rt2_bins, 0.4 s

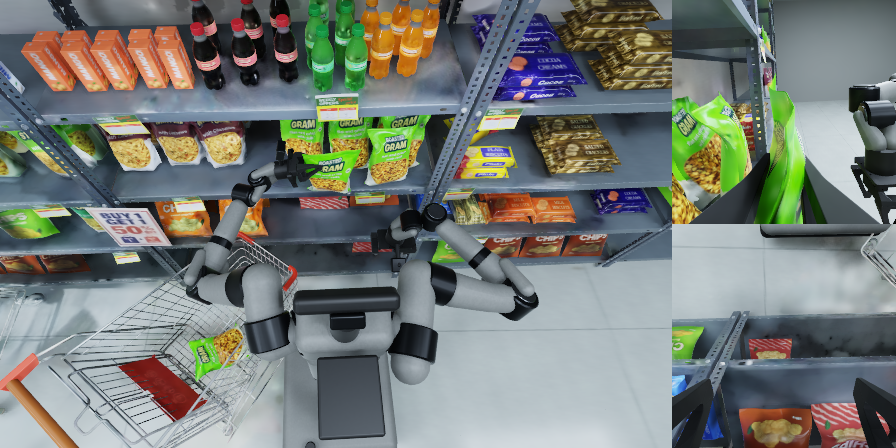R 304 -177 -16, -1 3 -100, 1 100 3, 89. L 489 37 213, -4 -97 23, -100 2 -6, 19. Camera -186 31 1043, 49 -3 -87, -5 -100 1

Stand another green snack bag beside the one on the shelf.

0 128 128 128 128 128 128 2 140 119 125 128 127 128 218
